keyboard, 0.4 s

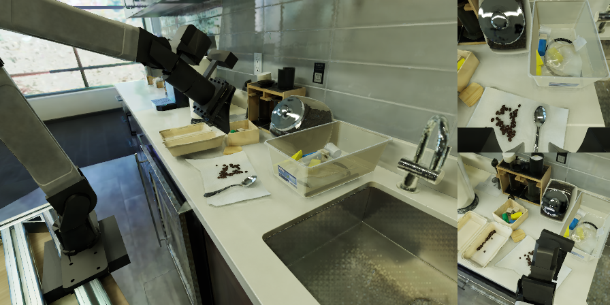R -29 219 572, 63 68 38, 49 4 -87, 29. Camera 418, -3 45 89, 100 6 0

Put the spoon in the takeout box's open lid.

> a17 f62 w2 k2 e4 j2 x1
